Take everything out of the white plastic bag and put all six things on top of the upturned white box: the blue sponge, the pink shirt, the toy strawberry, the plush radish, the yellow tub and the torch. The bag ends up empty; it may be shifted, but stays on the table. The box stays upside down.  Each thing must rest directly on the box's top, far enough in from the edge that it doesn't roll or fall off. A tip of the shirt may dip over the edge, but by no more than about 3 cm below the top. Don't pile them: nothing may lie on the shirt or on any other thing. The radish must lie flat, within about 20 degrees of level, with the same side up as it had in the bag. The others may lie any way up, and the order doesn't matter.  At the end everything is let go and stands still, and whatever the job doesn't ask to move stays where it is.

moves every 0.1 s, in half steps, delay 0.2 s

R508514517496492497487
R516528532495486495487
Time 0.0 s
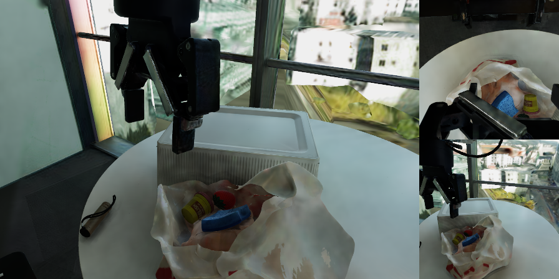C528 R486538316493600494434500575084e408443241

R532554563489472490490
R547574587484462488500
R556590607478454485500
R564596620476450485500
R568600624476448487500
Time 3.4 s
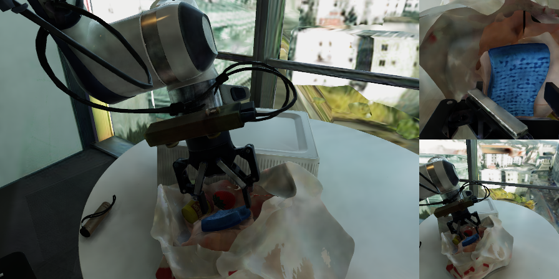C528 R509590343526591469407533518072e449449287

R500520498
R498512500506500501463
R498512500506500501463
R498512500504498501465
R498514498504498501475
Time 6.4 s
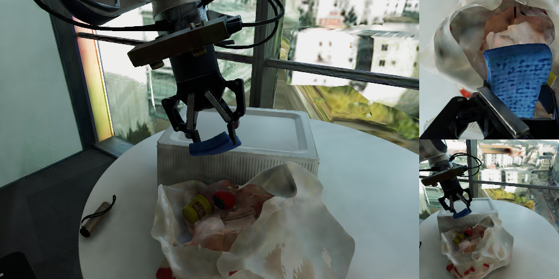C528 R504562354527592471407532518057e439444280

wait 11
R497504524508498501490
R493504548514498502490
R487504593525496506490
R482502631533494507490
R480502659539492509490
R478502673543492510490
R480506677543492510490
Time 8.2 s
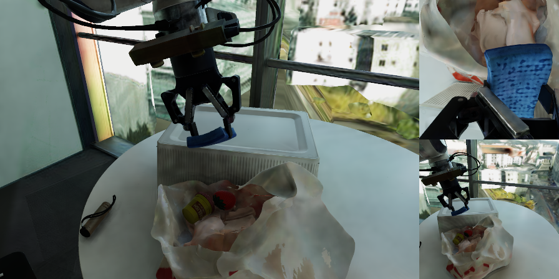C528 R502562368524596485406527521056e441445282

R482506677543492510490
R482506677543492510490
R480506679543492510490
R480508677545490510490
R480510675545490510490
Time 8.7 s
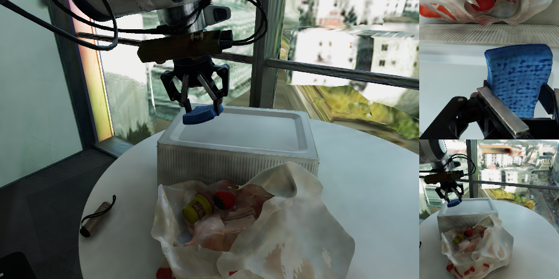C528 R497562400517597516404513523056e446450291

R485526653533492507490
R489538636522496505490
R495548608514498502490
R497554593508498501490
R503552569506500499490
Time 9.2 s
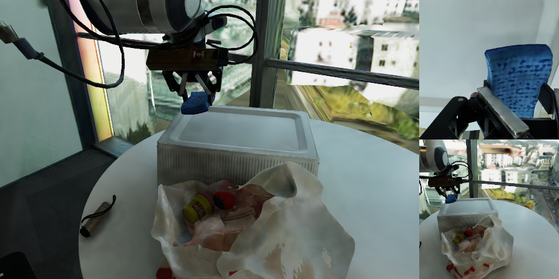C528 R494567421512594531402506521056e452457300

R507546551
R509530538505502497516
R506514529505502497516
R505502525505502495516
R503496523505500495509
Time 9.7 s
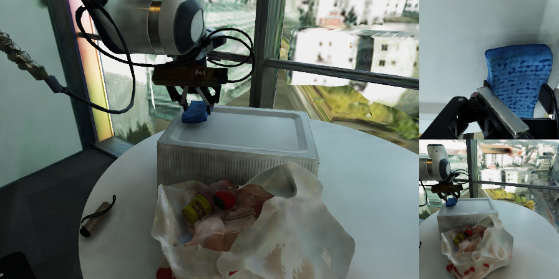C528 R494576427510594532402503521067e455463307

R503496521503500494500
R502498518503500494500
R502500516
R501502510
R501502506
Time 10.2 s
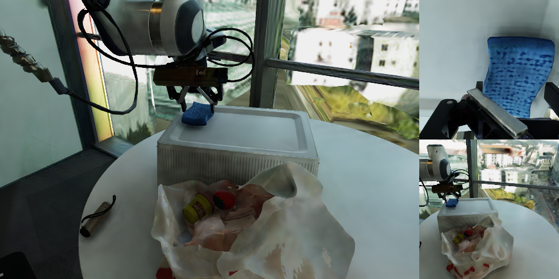C528 R495575429512594533402505521072e456464307

hold
hold
hold
hold
hold
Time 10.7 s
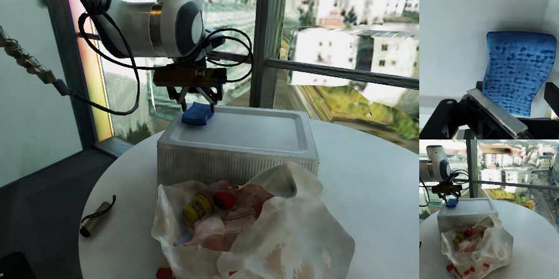C528 R495575430513593533402506521072e455464307

hold
R497480492
R494462485
R492434458500504500500
R487410432498508500500
R489428386494522499480
R491452347492534501480
R494484322490542499483
R495504312488544496492
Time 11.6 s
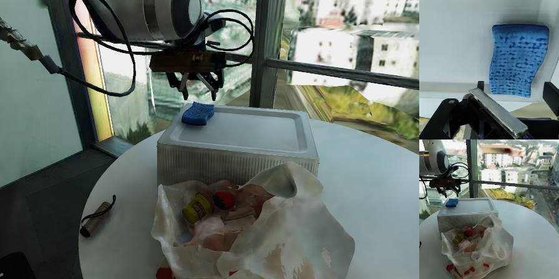C528 R497564421518593533405507532056e450457300

R495514314491546495500
R492518319493546495500
R492522323495548495500
R493526328495548495500
R494532334495548495500
